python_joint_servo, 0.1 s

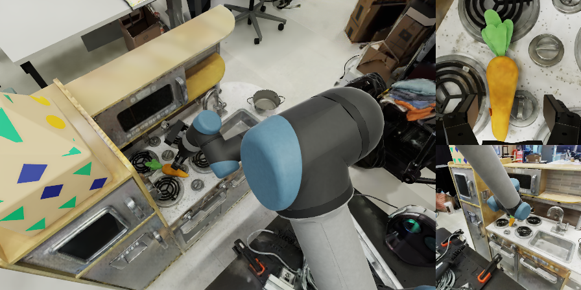R joints -189 -39 97 -166 -71 -34, 729 96 169, 34 27 -90, 48 -87 -8, 58. Camera 270 288 1006, 41 -35 -84, -64 -77 0
arm.servo_j([-3.305, -0.684, 1.697, -2.894, -1.246, -0.594])
arm.gripper.move(0.058)

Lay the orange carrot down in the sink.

arm.servo_j([-3.293, -0.663, 1.656, -2.859, -1.231, -0.606])
arm.gripper.move(0.059)
